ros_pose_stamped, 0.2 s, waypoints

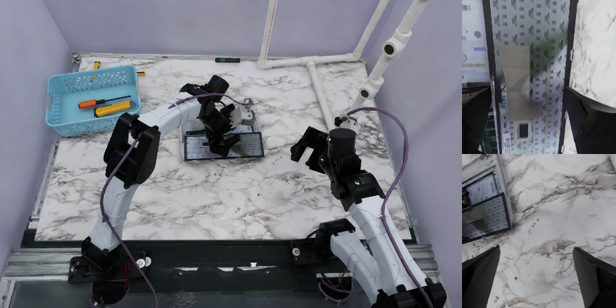R 242 -267 157, 82 2 -57, -21 -92 -34, 88. L 358 -41 43, -7 -55 -83, -99 -4 11, 88. Camera -190 24 964, 48 -8 -87, -9 -100 4
right_pose: {position: {x: 0.2418, y: -0.2674, z: 0.1573}, orientation: {x: -0.868, y: 0.175, z: -0.453, w: 0.104}}
right_gripper: {position: 0.0878}
left_pose: {position: {x: 0.3576, y: -0.0408, z: 0.0431}, orientation: {x: 0.700, y: -0.652, z: 0.168, w: 0.238}}
left_gripper: {position: 0.0875}

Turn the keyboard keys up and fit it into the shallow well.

right_pose: {position: {x: 0.2416, y: -0.2676, z: 0.1571}, orientation: {x: -0.868, y: 0.173, z: -0.452, w: 0.108}}
left_pose: {position: {x: 0.3598, y: -0.0410, z: 0.0484}, orientation: {x: 0.700, y: -0.653, z: 0.177, w: 0.231}}
left_gripper: {position: 0.0878}
